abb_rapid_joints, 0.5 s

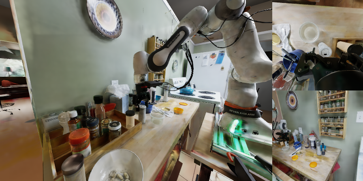R joints 11 17 26 -123 -4 135 36, 426 338 93, -12 2 -99, -3 100 3, 88. Camera 109 742 316, 67 -72 -19, -73 -68 1
MoveAbsJ [11.5,17.3,25.5,-123.4,-3.6,135.0,36.3], vmax, fine, tool0;
g_MoveTo 87.6;

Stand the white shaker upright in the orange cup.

MoveAbsJ [12.7,18.9,24.5,-121.6,-6.3,134.3,37.9], vmax, fine, tool0;
g_MoveTo 22.8;
